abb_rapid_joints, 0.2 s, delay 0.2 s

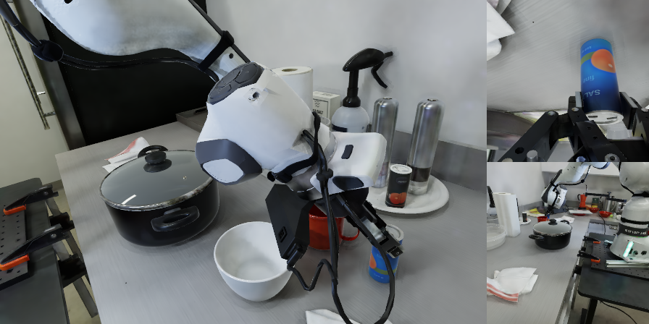R joints -47 57 12 -91 27 189 -40, 621 -514 75, 53 -34 -78, 53 85 -1, 41. Camera 262 -668 396, 50 74 -44, 80 -59 -9
MoveAbsJ [-46.8,57.1,12.2,-91.4,26.7,188.9,-40.2], vmax, fine, tool0;
g_MoveTo 40.8;

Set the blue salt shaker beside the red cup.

MoveAbsJ [-47.1,56.4,12.1,-92.6,25.8,188.8,-39.6], vmax, fine, tool0;
g_MoveTo 6.2;
